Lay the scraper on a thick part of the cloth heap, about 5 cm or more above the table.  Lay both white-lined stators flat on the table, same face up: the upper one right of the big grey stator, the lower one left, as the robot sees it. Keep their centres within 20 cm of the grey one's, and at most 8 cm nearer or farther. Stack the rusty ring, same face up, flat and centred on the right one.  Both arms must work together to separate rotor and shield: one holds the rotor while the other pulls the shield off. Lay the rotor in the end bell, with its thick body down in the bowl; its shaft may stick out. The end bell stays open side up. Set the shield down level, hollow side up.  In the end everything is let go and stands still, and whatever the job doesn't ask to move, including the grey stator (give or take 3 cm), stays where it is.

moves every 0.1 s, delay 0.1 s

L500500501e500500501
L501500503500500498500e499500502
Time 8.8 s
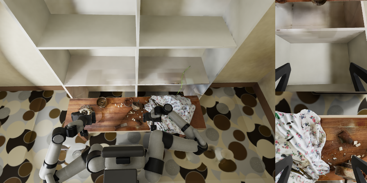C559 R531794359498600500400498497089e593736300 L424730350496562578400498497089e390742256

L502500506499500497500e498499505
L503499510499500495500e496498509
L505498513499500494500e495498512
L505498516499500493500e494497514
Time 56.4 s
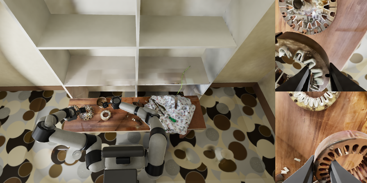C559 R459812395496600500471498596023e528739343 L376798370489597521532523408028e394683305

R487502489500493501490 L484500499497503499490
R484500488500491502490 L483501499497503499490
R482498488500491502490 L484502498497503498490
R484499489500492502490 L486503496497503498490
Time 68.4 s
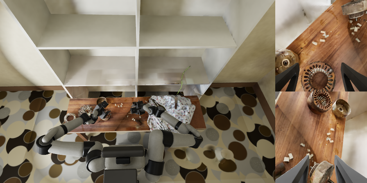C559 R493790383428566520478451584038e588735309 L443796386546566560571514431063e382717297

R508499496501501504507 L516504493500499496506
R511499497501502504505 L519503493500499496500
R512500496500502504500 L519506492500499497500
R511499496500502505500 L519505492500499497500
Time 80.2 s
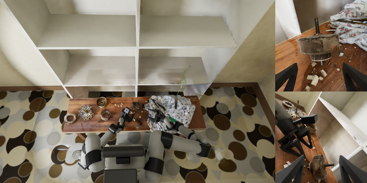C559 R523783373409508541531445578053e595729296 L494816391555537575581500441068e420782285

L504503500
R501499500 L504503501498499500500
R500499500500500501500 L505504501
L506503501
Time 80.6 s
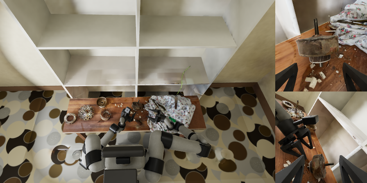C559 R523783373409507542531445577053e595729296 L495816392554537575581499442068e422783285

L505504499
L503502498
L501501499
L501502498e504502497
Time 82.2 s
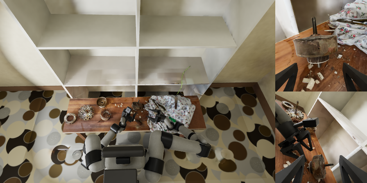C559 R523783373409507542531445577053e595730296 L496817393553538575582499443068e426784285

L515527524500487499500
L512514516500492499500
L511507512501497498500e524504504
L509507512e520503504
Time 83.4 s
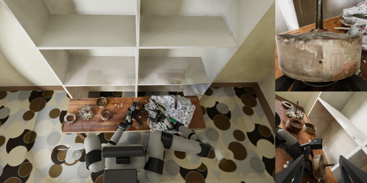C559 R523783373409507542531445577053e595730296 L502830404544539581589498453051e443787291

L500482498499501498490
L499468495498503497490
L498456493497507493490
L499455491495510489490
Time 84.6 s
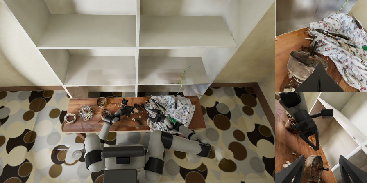C559 R523783373409507542531445577053e595730296 L498804394577537552564459435000e429785289

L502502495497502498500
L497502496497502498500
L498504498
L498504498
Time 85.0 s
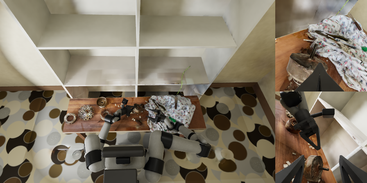C559 R523783373409507542531445577053e595730296 L499803394578536552563458435000e429785290

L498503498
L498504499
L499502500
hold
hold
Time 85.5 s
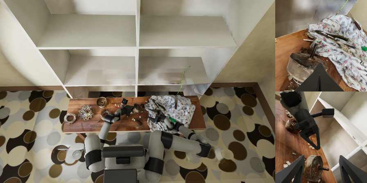C559 R523783373409507542531445577053e595730296 L499803394578536551563458435000e429785289

L497506498503500504540
L495511495507500507540
L494514493510501508540
L497514491510502507540
L495515492511502508530
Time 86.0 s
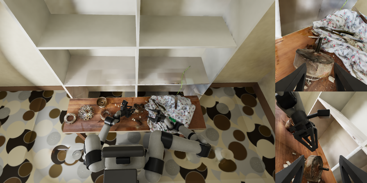C559 R523783373409507542531445577053e595730296 L496807393574538555566470431048e426784287

L496515491510502508517
L497514492507501507500
L497513493506501506500
L498510495506501505500
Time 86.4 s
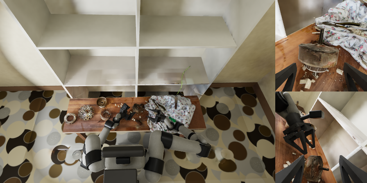C559 R523783373409507542531445577053e595730296 L494811391572538558567486427071e422784284

L498509496504500504500
L500507496503500503500
L500506496503500502500
L499507496503501503500
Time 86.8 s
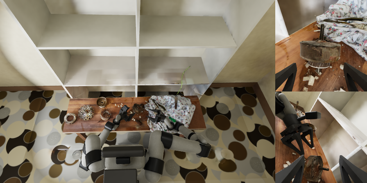C559 R523783373409507542531445577053e595730296 L493813390570538560567493426071e421783282

L499508496503501503500
L499507496503500503500
L500507496503500503500
L501506496
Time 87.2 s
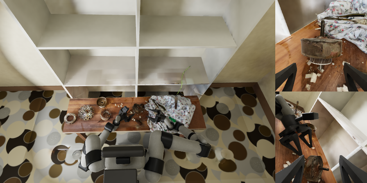C559 R523783373409507542531445577053e595730296 L492815389569539561567499426071e420783281

L501504498
L501502499
L501502499
L501502499
L501502499
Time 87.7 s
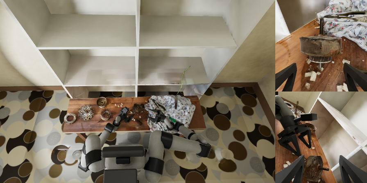C559 R523783373409507542531445577053e595730296 L492816389569539561567500425071e420783281

L502501499
L501501499
hold
hold
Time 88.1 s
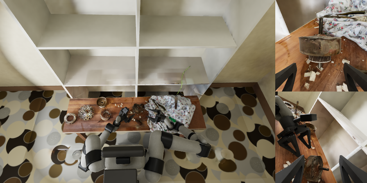C559 R523783373409507542531445577053e595730296 L492816389569539561567500425071e420783282

hold
L508511507500501500500
L515520513501503500500
L517521514500503499500
L515507515502502498500
L512503513
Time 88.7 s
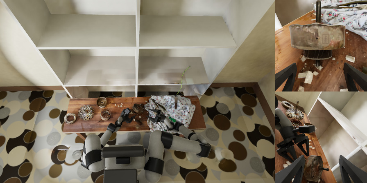C559 R523783373409507542531445577053e595730296 L496826391570540560565500424071e424784285

L512505509
L509501506
L507499506500502499500
L507500506
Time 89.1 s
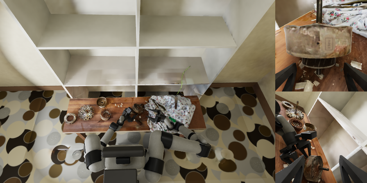C559 R523783373409507542531445577053e595730296 L499829394570539559565500424071e428785288

L505500505
L506498504
L506499504
L506500505
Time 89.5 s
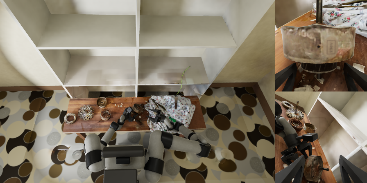C559 R523783373409507542531445577053e595730296 L500830395570540559564500423071e429785290

L506500504
L507499504
L507499505
L505498504501500500460
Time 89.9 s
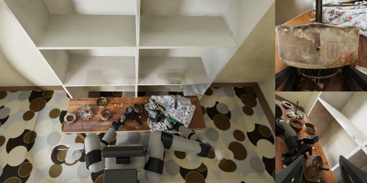C559 R523783373409507542531445577053e595730296 L502831397571539559564500423071e431785291

L503497502500500500460
L502497500500501500460
L502497501500501499460
L502497501500500499460
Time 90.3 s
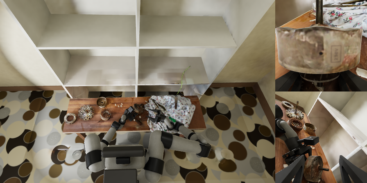C559 R523783373409507542531445577053e595730296 L502831397570539559564501423050e432785292

L502496501500500499460
L501497501
L501497501
L501498501
L501498501
L501498501
L501498501
L500498501
L500498501
L500498501
L500498501
L500498501
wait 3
L498485499499501499490
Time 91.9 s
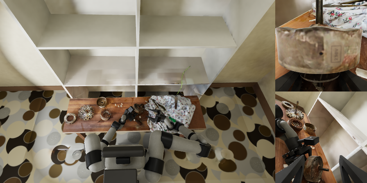C559 R523783373409507542531445577053e595730296 L502831397571540559564500423051e431785292

L496470497497501498490
L494459495495503495490
L493460492491505492490
L489469492489505492490
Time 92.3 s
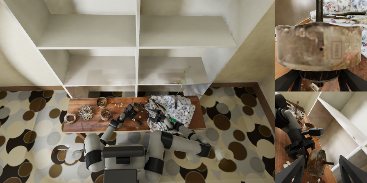C559 R523783373409507542531445577053e595730296 L502820394575540553561490421051e427784291

L488472494488505492490
L492474492488506491490
L492475493488505490490
L492477493488505490490
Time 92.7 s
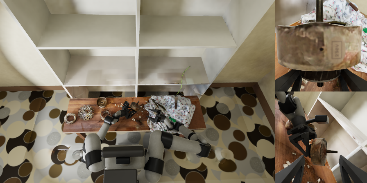C559 R523783373409507542531445577053e595730296 L499811390584538540552467421051e422782291

L492478492487506491490
L492476492488506491490
L492475493488505490490
L493475493488505490490
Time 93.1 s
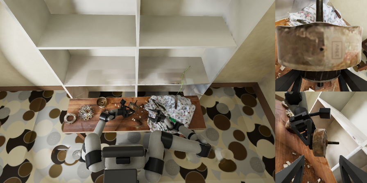C559 R523783373409507542531445577053e595730296 L496803386591532527541446426051e420780293

L493477492487506490490
L493475492488506489490
L492476494487505489490
L495487497492503494490
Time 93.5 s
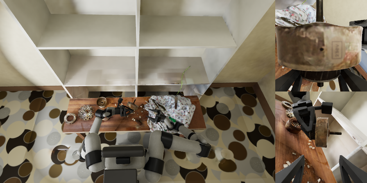C559 R523783373409507542531445577053e595730296 L493794382597522514526428435051e418779296

L498495501498501498490
L500498501
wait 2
R495500503500501501500
R490501506500502502500
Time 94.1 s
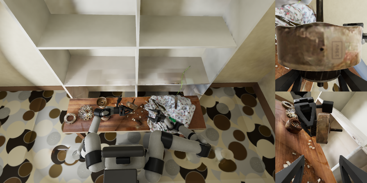C559 R523783373409507542531445577053e595730296 L493792381597520512523425438051e418779297

R487502508500502502500
R485501507500502502500
R485501507499502502500
R485501507
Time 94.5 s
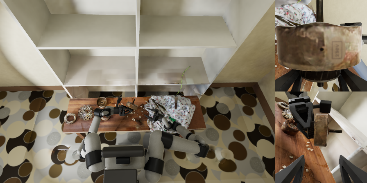C559 R519783376410505544535446577053e594734296 L493792381597519512522425438050e418779297

R485501507500502502500
R485501507
R485501507500501501500
R485502507499501501500
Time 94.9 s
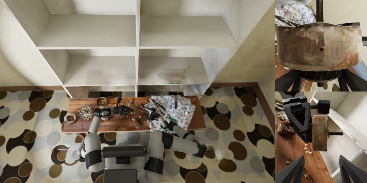C559 R514784378411503546538447576053e592738297 L493791381597519512522425438050e418779297

R485501507
R484501506500501501500
R484501507
R484501506500501501500
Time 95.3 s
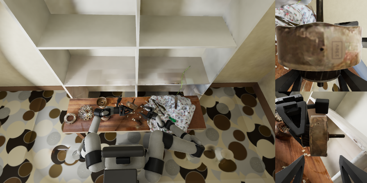C559 R509785381413502549541448575053e590743298 L493791382597519512522425438050e418779297

R485500507
R488501505499501501500
R488500506
R487500507
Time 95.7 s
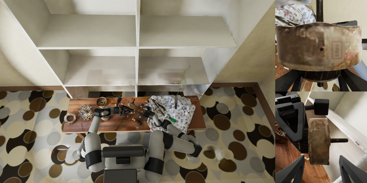C559 R504785384413501550543449575053e588747299 L493791382597519512522425438050e418779297

R486499507
R491500503501499499460
R496502500500499499460
R499502500500499499460
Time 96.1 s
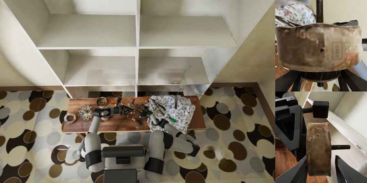C559 R500784386413500550543449574036e587750300 L493791382597519512522425438050e418779297

R500502500499499499469
R500502500499500499469
R500502499500500499469
R502499504
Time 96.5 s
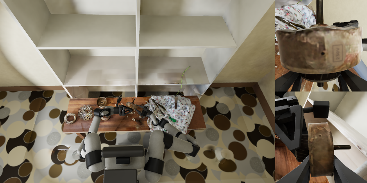C559 R500784386413500550543449575032e586749300 L492791382597519512522425438050e418779297

R505496509
R508493512
R510491515
R512490517 L500501498
R512490518 L500502498
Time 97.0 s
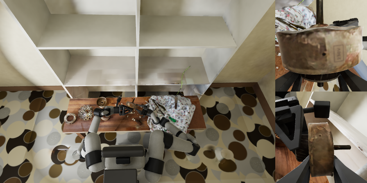C559 R500783387411502546539450577032e586749301 L492791383597519513523425437050e418779297

R516487524501503500490 L500503496
R521483530501504500490 L500505495
R525480534502506500490 L501505494
R527479537502507500490 L501506492497502500490
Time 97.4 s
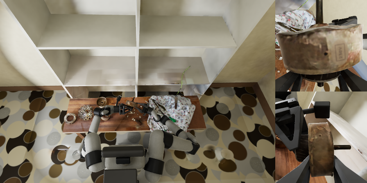C559 R500781389409502542536450579032e586748303 L493789385597518515523427436051e419779298

R527482536502508500490 L501508490496502500490
R529482536502510500490 L500510489495502500490
R530481537503511500490 L500511488495502501490
R532480539503511500490e500498504 L500512487495503501490
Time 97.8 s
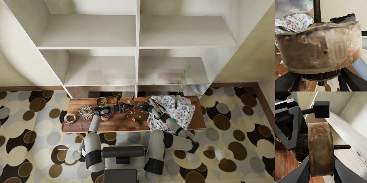C559 R500779391408502539533451581032e586748304 L493787386597517516523428435051e419779299

R533479540503511500490 L500513486495503501490
R534479541503512501490 L500514485494503501490
R533482538503513500490 L499517484494503501490
R532482535503513500490 L499517484494503502490
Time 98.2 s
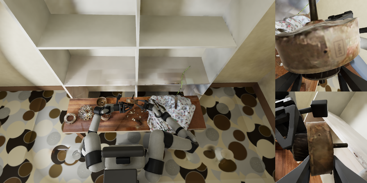C559 R501777394408502538532451581032e585749305 L493786387597516516523429434051e419778300

R531483533503512500490 L499518484494503502490
R531483532503512500490 L499518484494503502490
R530483531504512500490 L498518485494503502490
R529483530504511500490 L498518485494502502490
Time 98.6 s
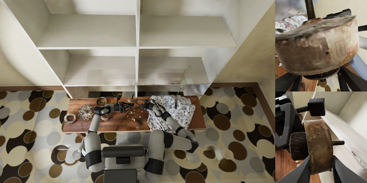C559 R502777395408502540534452581032e585748305 L493785386598516515522428434049e419778299

R527484527503510500490 L498518487494502502460
R502490503 L499514494496500503473
R494489499502499503472 L498510497498500503493
R498492501502500502478 L498507499
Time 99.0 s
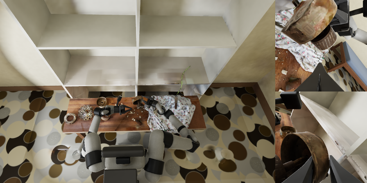C559 R510775403413504549541450576015e586746306 L493788383598516512520425437000e419779298

R501494502502500501493 L499505499
R502496502501501500494 L500503500
R502496502501501500494 L499503500
R502496502 L500502500
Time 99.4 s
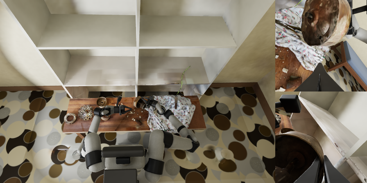C559 R510774403413502549541450576006e586747306 L493789382598517512521425437000e419779298

R503498502
R503498502
R503498502
R502498502
hold
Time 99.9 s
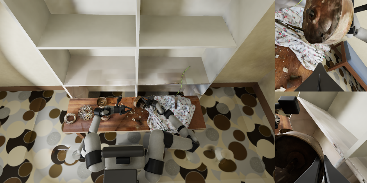C559 R510774403413502549542450576006e586746306 L493789382598518512521425437000e419779298

hold
hold
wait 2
R500501504500504501495 L500499503495498496514
R499501507500509501495 L500497506491497492509
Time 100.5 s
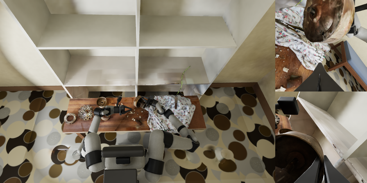C559 R510773404413501550543449575006e586746306 L493790382598518512521424438000e419779298

R496502507499511501495 L500494509488495488513
R494503505499510501495 L500491511489495487505
R495505505499510501495 L500492511488495488512
R495505505499510502495 L500493510488496488509
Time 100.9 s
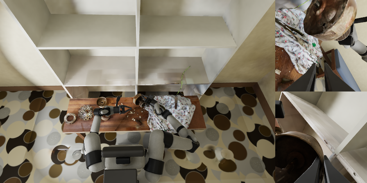C559 R511773408423501563554450567006e586747305 L493790385599507515514413452014e425781299

R492502505499510502495 L500492511488496487513
R491502506500511502495 L500492511488495488509
R492501506500511502495 L499492511488495488514
R492502505500510503495 L500491510489495487509e511502503
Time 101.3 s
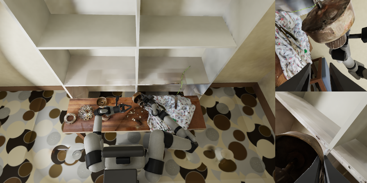C559 R510774412434500576566452558006e584750305 L493789389598495521502405469030e432783301

R492501502500505502495e492518495 L500494507493497492505e499499502
R492500502500505501495e491520494 L499495507495497494509
R493501502500506501495 L498496508493496493509
R491502500499504502495 L497494508495496493505
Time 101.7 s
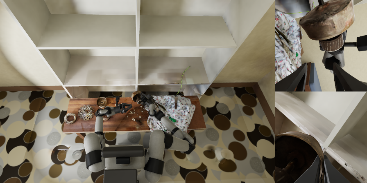C559 R510774414443500582573453550006e582755304 L493788391596487526492402480042e435784301

R494500502500504502495 L499493506495497493509e498499501
R494499503500505501495e486523493 L498495506494497493508e494498501
R493499502500505501495e483528490 L498498507494497494505
R491501501500505502495 L497496508494497494509
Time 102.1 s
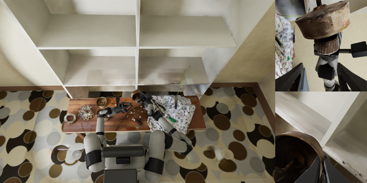C559 R510774416451500587578454543006e579760303 L493787392593481530483402488051e437784302

R490503501500504502495 L498494509494497493509
R493500503500505501495 L498493509494497493506e497499501
R495500502500503501495e482522491 L498495506496497495500e490498500
R494500501500503501495e478526488 L497497505496497496508
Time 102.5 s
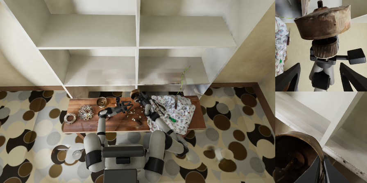C559 R509775417458500591581455538006e574766302 L494786394591475534475403496060e439784302

R492499501500504502495 L495496508495497495508
R491500500500504502495 L498496507495497495505
R495497502501505501495e478518494 L498496508495496495500
R495498503501505501495e473522492 L498493508495496493500e499500499
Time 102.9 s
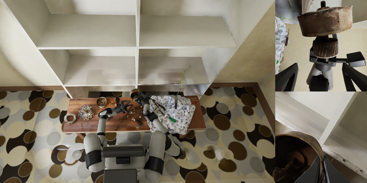C559 R509776418464500593584456533006e568773299 L493786396589474538472404502067e438784302

R493500503500505502495 L499496508494497493500e498500499
R492499501500502502495 L499498505496498496500
R493498500e486509496 L496499505498498498500
R496498499e489508496 L497496504
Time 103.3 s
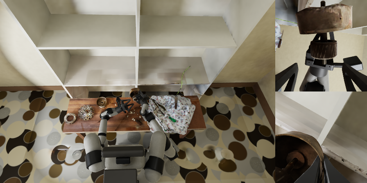C559 R508775420469499595586457527006e561778297 L493785397586470541464407507067e438784302

R495499499 L498496504
R494498498 L498497503
R494497499 L498497503
R495497499 L498497503
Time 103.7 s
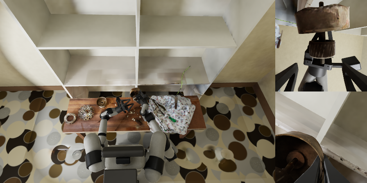C559 R509776420470499595586457527006e559779296 L493784397586470542464407507067e438784302

R497498499 L499498502
R498500499
hold
hold
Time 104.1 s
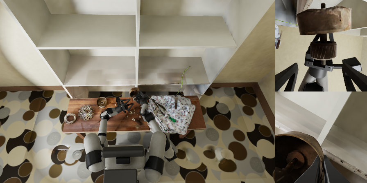C559 R508775420470499595586457527006e559780296 L493784398585469543463407507067e438784302

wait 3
L501498502
L503497503
L504496504
L506496504
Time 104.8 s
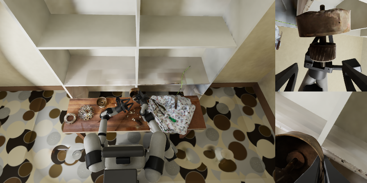C559 R508775420469499595586457527006e559780296 L493784398585470543464407507067e438784302

L506495504
L507495504
L506495504
L507496504
